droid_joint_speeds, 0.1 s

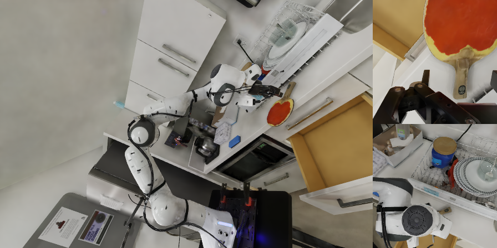R joints -15 35 -16 -103 30 146 -20, 611 -331 99, 23 4 -97, 53 83 16, 80. Camera -13 -764 542, 50 85 -15, 31 -34 -89

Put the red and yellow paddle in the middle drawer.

[0.14, 0.28, -0.04, 0.42, -0.34, -0.09, 0.41, 0.09]
